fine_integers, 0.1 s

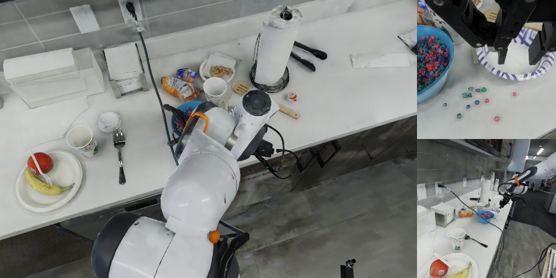R 600 -233 121, 30 -3 -95, -14 -99 -1, 33. Camera 101 -113 1037, 45 0 -89, 1 -100 0
59976,-23321,12133,30902,-2190,4803,3264

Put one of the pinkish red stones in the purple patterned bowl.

60067,-23977,11227,30853,-2538,4019,3179
